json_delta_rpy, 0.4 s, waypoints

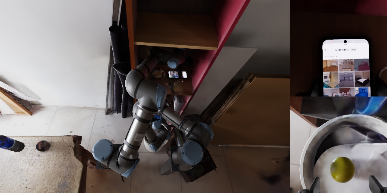R 337 -84 -343, 14 2 -99, 17 -99 0, 79. L 669 -264 207, 0 -17 -98, -100 -3 0, 87. Camera -164 28 1165, 53 0 -85, 3 -100 2

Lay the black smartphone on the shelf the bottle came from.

{"left": {"position": {"x": -7.8, "y": 0.5, "z": 35.4}, "rotation": {"roll": -0.9, "pitch": -0.2, "yaw": 2.7}, "grip": 1.00}}
